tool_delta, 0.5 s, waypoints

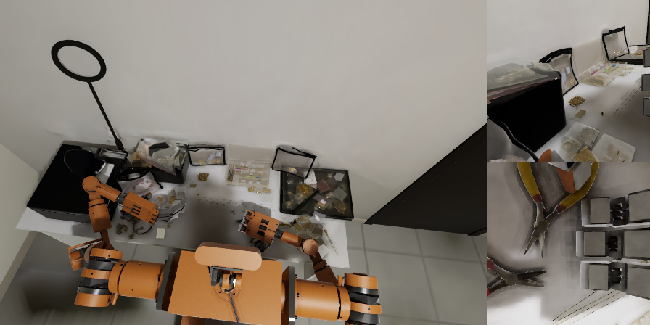R 83 1348 390, 19 98 2, 27 -3 -96, 20, tips -134 -58 126, -120 -82 119, -95 -108 119, -76 -134 107. L -405 1206 548, 9 34 94, 94 -33 3, 121, tips -132 38 143, -217 178 107, -192 209 104, -161 232 94. Camera 1356, 2 85 53, 100 -2 0

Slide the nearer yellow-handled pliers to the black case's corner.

R506526504496499523499t500499499i500500500m500500500r500500500 L500502501i501499501m501499501r501499501
